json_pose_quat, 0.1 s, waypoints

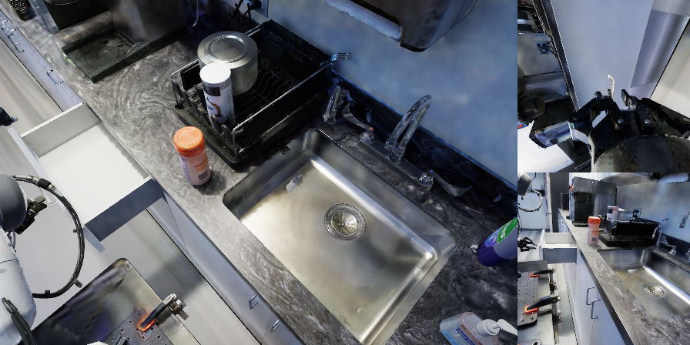R 126 634 -125, 90 21 -38, -39 2 -92, 26. Camera 227 -191 798, 40 36 -84, 68 -74 1
{"arm": {"position": [0.126, 0.634, -0.125], "rotation": [0.454, -0.621, 0.550, -0.325], "gripper": 0.026}}

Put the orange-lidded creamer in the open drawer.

{"arm": {"position": [0.129, 0.631, -0.124], "rotation": [0.451, -0.616, 0.557, -0.327]}}
